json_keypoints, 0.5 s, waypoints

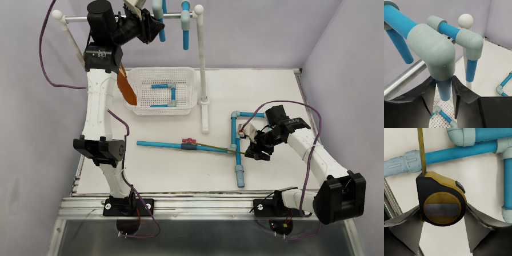R 206 -219 114, 8 43 -90, 98 -22 -2, 54. L 478 158 518, 71 -70 -1, -70 -71 -9, 21. Camera -164 49 967, 49 0 -87, 0 -100 0
{"right": {"points": [196.3, -271.3, 222.0, 170.1, -211.1, 114.9, 242.7, -227.6, 113.8]}, "left": {"points": [392.6, 242.1, 518.4, 463.7, 143.3, 515.7, 492.3, 172.2, 519.5]}}

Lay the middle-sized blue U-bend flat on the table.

{"right": {"points": [196.3, -271.3, 221.9, 182.0, -213.8, 114.6, 230.6, -224.8, 113.9]}, "left": {"points": [283.4, 239.5, 586.2, 359.0, 146.5, 598.1, 372.3, 160.2, 604.0]}}
